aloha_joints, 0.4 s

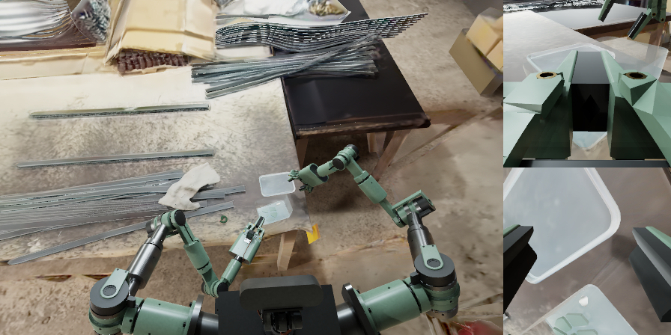R joints 148 -65 -120 -74 61 85 75, 587 -177 73, 26 38 -89, -51 -73 -46, 58. L joints 23 92 48 -105 26 107 -136, 402 3 100, 85 -51 -14, -52 -86 0, 0. Camera -117 48 1321, 55 -1 -84, -6 -100 -2
[0.395, 1.601, 0.841, -1.841, 0.462, 1.875, -2.372, 0.00, 2.583, -1.143, -2.087, -1.297, 1.057, 1.488, 1.316, 0.77]

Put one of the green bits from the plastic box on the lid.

[0.396, 1.600, 0.840, -1.841, 0.463, 1.875, -2.370, 0.00, 2.588, -1.149, -2.085, -1.292, 1.050, 1.494, 1.314, 0.80]
